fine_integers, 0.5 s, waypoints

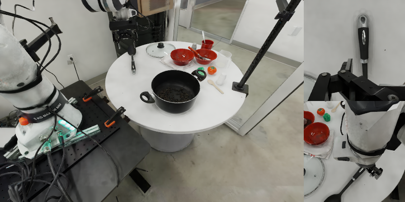R 507 210 153, -1 -1 -100, -76 65 0, 88. Camera 62 -463 550, 45 48 -76, 70 -71 -4
50689,20956,15299,12997,-28411,72,8760

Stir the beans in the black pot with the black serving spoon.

53311,21804,9961,14012,-28090,-91,8760
